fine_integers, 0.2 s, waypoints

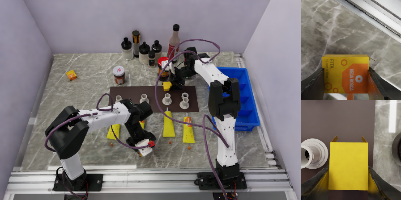R 463 -107 69, 2 75 -66, 100 3 6, 42. L 125 25 58, -55 -38 -74, -54 84 -3, 51. Camera -181 1 957, 53 -1 -85, -1 -100 0
46297,-10677,6922,-16848,-17741,-8196,4176,12542,2510,5813,6760,-23339,2961,5081

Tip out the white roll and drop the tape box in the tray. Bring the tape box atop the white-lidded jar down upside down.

46364,-10869,4499,-17335,-18053,-7616,0,10708,2298,3252,6146,-22879,2760,876
